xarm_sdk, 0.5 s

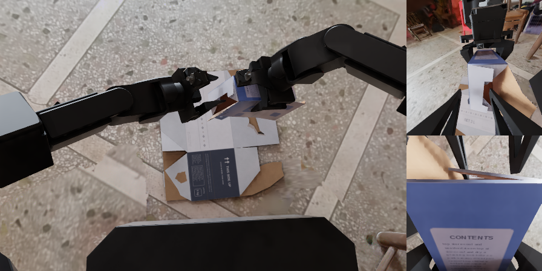R 470 -87 312, -5 42 -90, 99 15 1, 64. L 473 0 345, 27 -88 -39, -96 -25 -12, 51. Camera 226 64 950, 23 -5 -97, -5 -100 4
right.set_servo_cartesian([469.9, -87.2, 311.5, 179.2, -25.3, 99.0])
right.set_gripper_position(542)
left.set_servo_cartesian([473.5, -0.5, 344.8, -162.7, -65.9, -91.5])
left.set_gripper_position(434)

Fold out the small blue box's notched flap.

right.set_servo_cartesian([467.5, -87.1, 310.6, 179.9, -25.1, 99.4])
right.set_gripper_position(429)
left.set_servo_cartesian([477.6, 53.4, 364.0, -158.5, -64.8, -91.5])
left.set_gripper_position(435)
